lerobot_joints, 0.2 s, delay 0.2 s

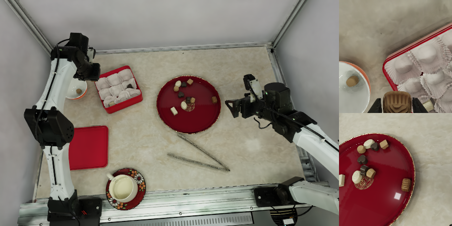R joints 19 74 50 -15 -10 7, 351 -248 183, 66 40 -63, 36 -91 -20, 90. L joints -7 139 137 -72 -1 -1, 530 339 122, 28 -1 -96, -9 -100 -2, 31. Camera -10 37 927, 40 -2 -92, -6 -100 0
{"right_j1.pos": 18.8, "right_j2.pos": 74.2, "right_j3.pos": 49.6, "right_j4.pos": -15.3, "right_j5.pos": -9.6, "right_j6.pos": 7.2, "right_grip.pos": 100, "left_j1.pos": -7.3, "left_j2.pos": 138.9, "left_j3.pos": 136.8, "left_j4.pos": -71.8, "left_j5.pos": -1.0, "left_j6.pos": -1.3, "left_grip.pos": 35}

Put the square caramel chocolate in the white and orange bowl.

{"right_j1.pos": 18.8, "right_j2.pos": 74.2, "right_j3.pos": 49.6, "right_j4.pos": -15.3, "right_j5.pos": -9.6, "right_j6.pos": 7.2, "right_grip.pos": 100, "left_j1.pos": -0.1, "left_j2.pos": 137.9, "left_j3.pos": 136.5, "left_j4.pos": -68.2, "left_j5.pos": 0.1, "left_j6.pos": -0.1, "left_grip.pos": 31}
